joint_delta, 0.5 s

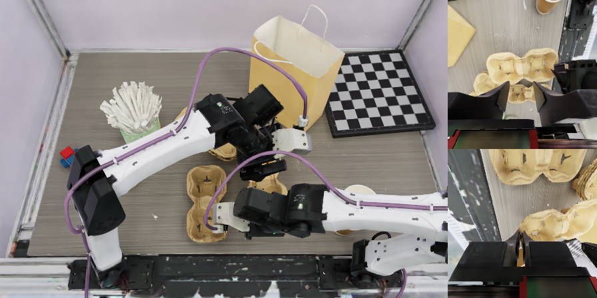R joints 76 74 53 -47 12 -18, 104 -68 111, 28 31 -91, 96 -1 29, 6. L joints -57 103 99 -59 14 29, 205 -55 192, 3 -51 -86, -100 -3 -2, 55. Camera -176 23 951, 49 0 -87, 0 -100 -1

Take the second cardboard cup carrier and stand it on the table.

R505471396577468536494 L587307247603495518471
